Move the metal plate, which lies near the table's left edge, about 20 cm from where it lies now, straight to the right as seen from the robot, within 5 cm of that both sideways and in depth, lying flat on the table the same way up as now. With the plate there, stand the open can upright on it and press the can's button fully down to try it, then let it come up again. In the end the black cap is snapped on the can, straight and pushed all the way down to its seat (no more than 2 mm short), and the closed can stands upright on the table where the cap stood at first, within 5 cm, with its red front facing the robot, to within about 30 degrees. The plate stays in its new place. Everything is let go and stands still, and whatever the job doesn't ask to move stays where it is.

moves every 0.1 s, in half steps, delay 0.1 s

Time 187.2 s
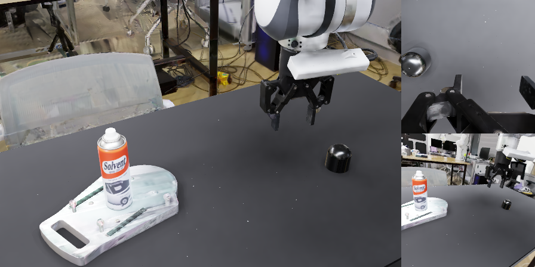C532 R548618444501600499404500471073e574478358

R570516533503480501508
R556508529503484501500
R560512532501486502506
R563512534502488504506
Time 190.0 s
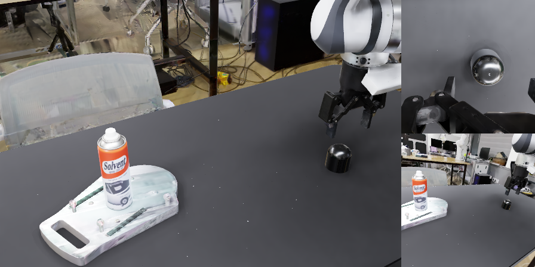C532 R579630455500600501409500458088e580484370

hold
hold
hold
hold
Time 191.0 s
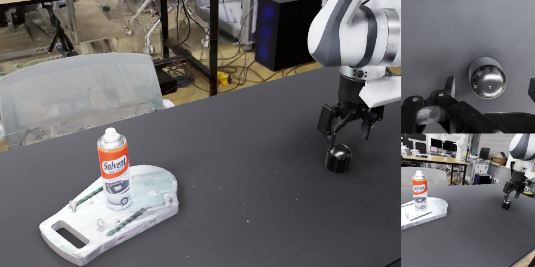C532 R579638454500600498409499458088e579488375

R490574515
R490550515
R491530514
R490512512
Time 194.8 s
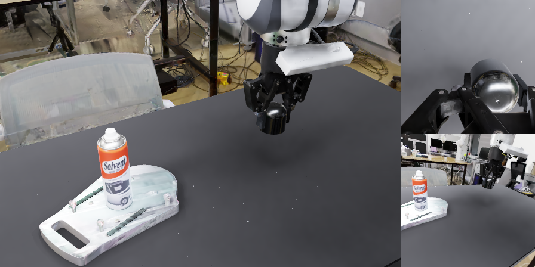C532 R535614442497600499410497457052e572478356

R423434479501504493490
R448448491502504495490
R448450491502504495490
R445450491501504493490
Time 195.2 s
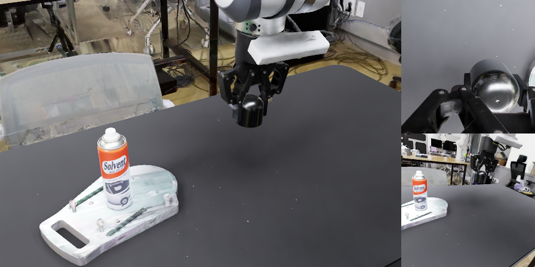C532 R524608438497600500410497456052e571476351

R432444486499504494490
R419442484501504493490
R414444482501504493490
R414446482501504493490
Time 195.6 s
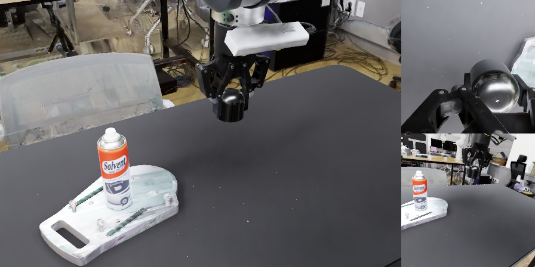C532 R513603434497600499410497456052e570476349

R414454482501504493490
R415458484501504493490
R413464485501504493490
R409476487501504493490
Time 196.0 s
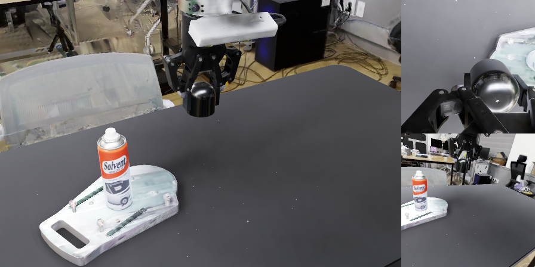C532 R500598429497600499410496456052e567476348

R406484489503506492490
R405492491503506492490
R404496490501506493490
R403498492501504493490
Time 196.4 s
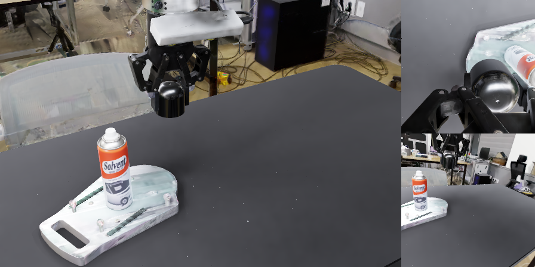C532 R486596424496600500410497456052e564477349

R409500494501504493490
R431498502503504492490
R441502504503506492490
R452504507503506492490
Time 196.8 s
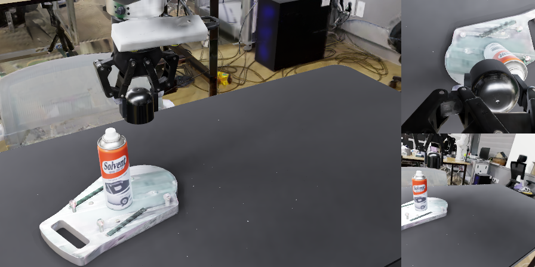C532 R474597420496600499410496456052e559480352

R456504507503506492490
R461504507503504492490
R466502509503504492490
R471500509503504492490
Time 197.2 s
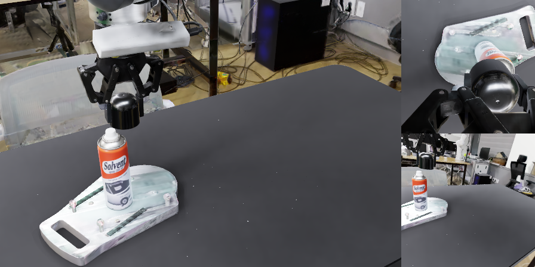C532 R468598419496600499410496456052e556482354

R474498511503506492490
R476498510503506492490
R476498510503506492490
R478498509503504492490
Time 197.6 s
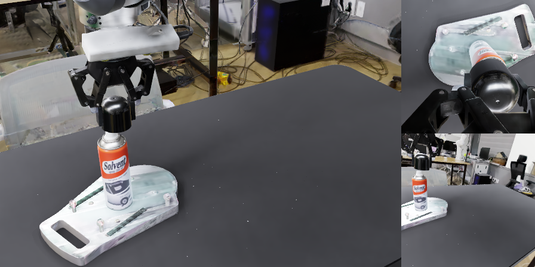C532 R464600418497600498410496456052e554483355

R483496511503504494490
R490494515503504494490
R494492514503504494490
R495492516505504493490
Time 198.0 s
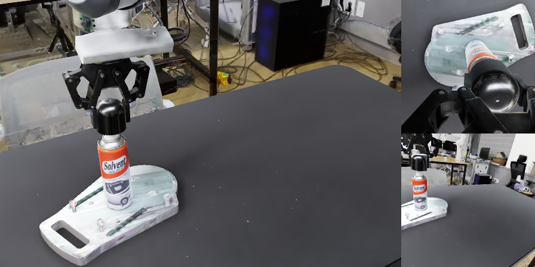C532 R462600418497600498410496456052e552484356

R497492515505504493490
R497492515503506494490
R497494511503504494490
R497496508
R498500505
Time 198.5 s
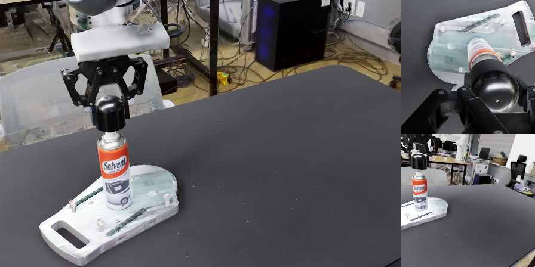C532 R462599419499600500410499457052e552484356

R500502504
R502502504
R504500503
hold
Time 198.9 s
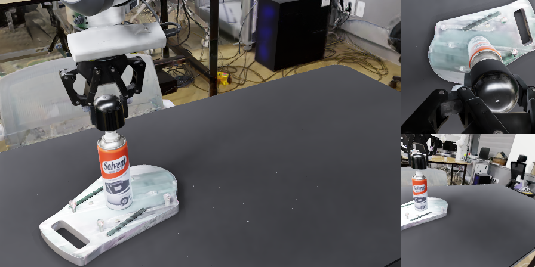C532 R462599420500600500409500458052e551485357

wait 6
R501508493
R501518488
R501532488
R503542492
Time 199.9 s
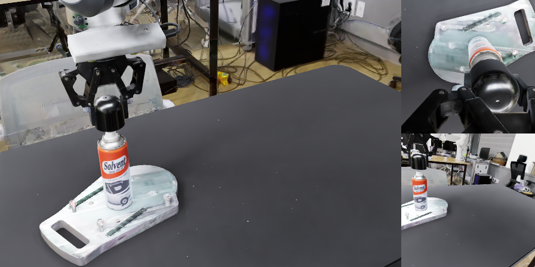C532 R462600419500600500409500458052e551485357

R501542497
R498538501
R496532502
R496522502
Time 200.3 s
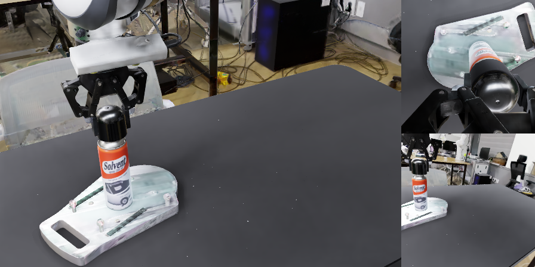C532 R462604418501600499410501457052e550486358

R496516502
R496512502
R496510502
R497508499
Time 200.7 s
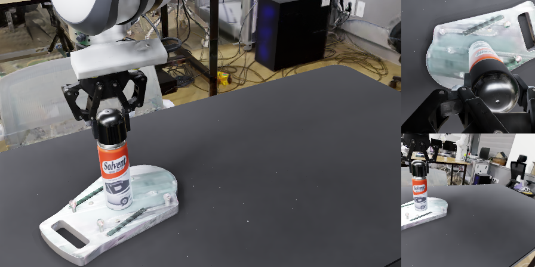C532 R462606418501600500410501457052e549486358

R499506498
R500508500
R500510500
R501514502
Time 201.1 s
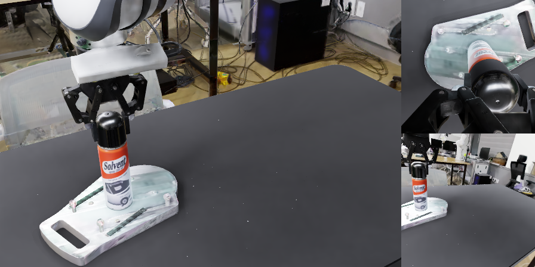C532 R462607418500600500409500458052e549486358

R500516500
R498518501
R500520500
R500516500
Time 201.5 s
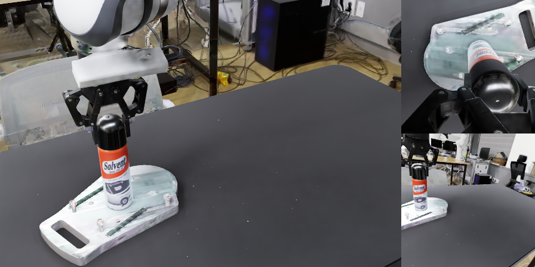C532 R462608418500600501409500458052e549487359

R502514499
R502514499
R502516499
R502516499
R502516499
R502514499
R502514499
R502514499
R502514499
R502514499
R502514499
R502514499
R502514499
R502516499
R502516499
R502516499
R502516499
R502516499
R501516497
R501516497
R501516497
R502516499
R502516499
R501516497
R501516497
R501516497
R502522499
R502528499
R502532499
R501530497
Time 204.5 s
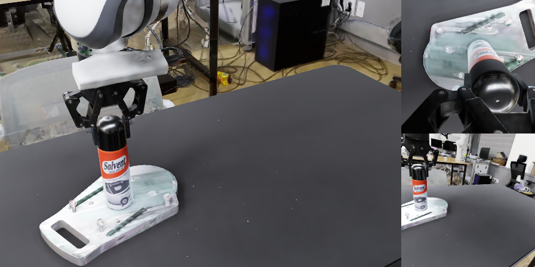C532 R462610419499600501409500458052e549487359

R501524497
R501524497
R501524497
R501524497
R501524497
R501524497
R501524497
R501524497
R501524497
R501524497
R501524497
R501524497
R501508497
R501492497
R501478497
R501464497
R501442497
R503420496
R501422497
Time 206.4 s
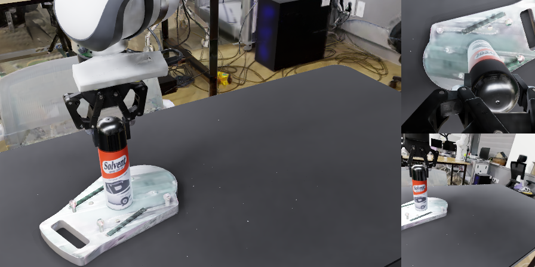C532 R462609419500600501409500458052e549487359

R500428496
R501442493
R501454493
R500460491
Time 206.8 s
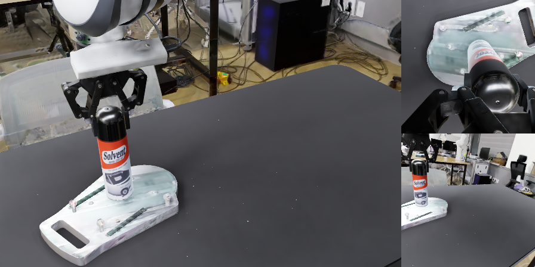C532 R462605419500600502409501458052e550486358

R498464492
R498472492
R497484495
R499496498
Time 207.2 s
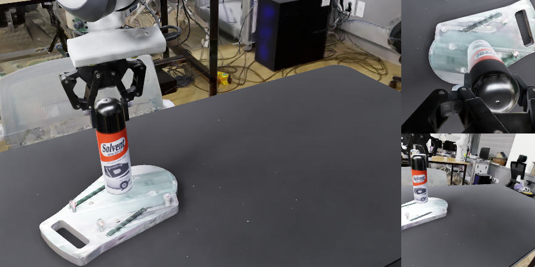C532 R462600418501600501409501458052e551485356

R500506500
R501508502
R502508504
R501508502
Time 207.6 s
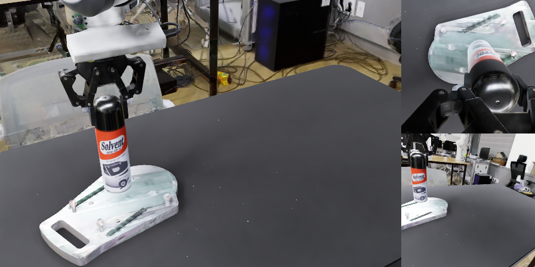C532 R462599418500600501409500458052e551484356

R498508501
R497508499
R497506499
R496502502
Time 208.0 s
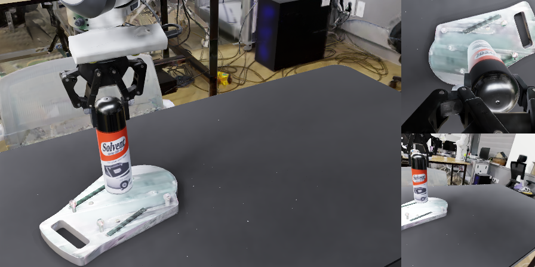C532 R462600418500600500409500458052e551484356

hold
R497498504
R497498504
R524490512
R551482520
R556480520
R577480521
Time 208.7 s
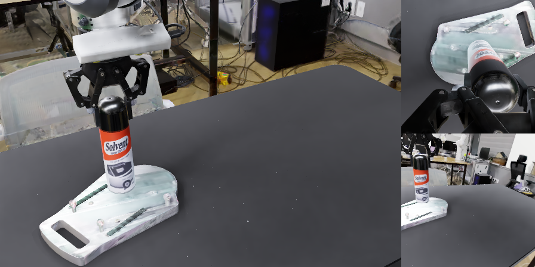C532 R464600420500600500409500458052e552484357

R588480517
R596482515
R604486517
R609488517
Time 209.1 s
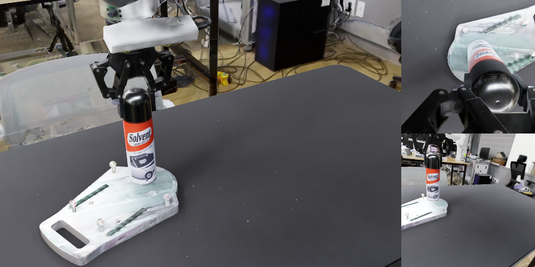C532 R475598425500600499409500458052e557482355

R610490519
R584492510
R582492509
R584492510
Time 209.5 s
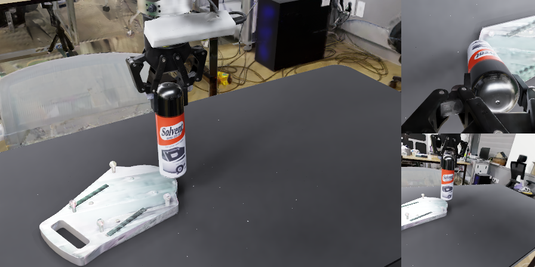C532 R488598429500600499409500458052e562479353

R593492514
R578490511
R582490513
R583492512
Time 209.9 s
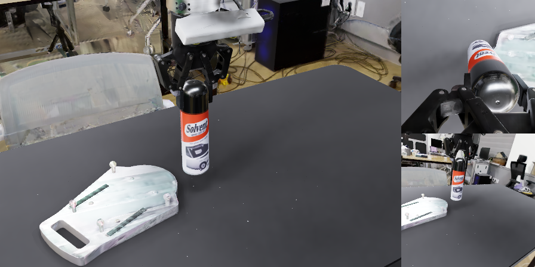C532 R499598432501600499409500458052e566477351

R592494515
R575494510
R579494513
R582494513
